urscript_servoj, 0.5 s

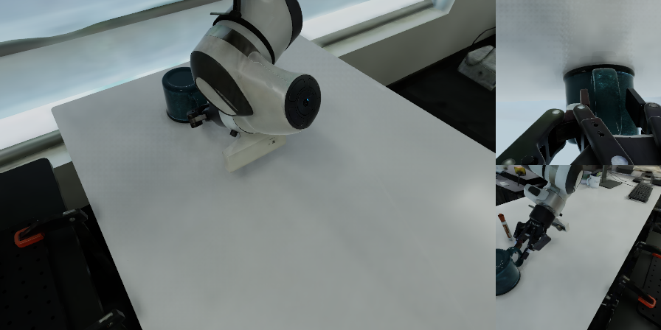R joints 5 38 -3 -118 76 121 -152, 524 203 52, -3 82 -57, -100 -3 0, 40. Camera 284 -313 506, 38 54 -75, 83 -56 2
servoj([0.0941, 0.6666, -0.0543, -2.0668, 1.3194, 2.1122, -2.6513])
rq_move(137)

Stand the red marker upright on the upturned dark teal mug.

servoj([0.0884, 0.6560, -0.0534, -2.0706, 1.3234, 2.1018, -2.6491])
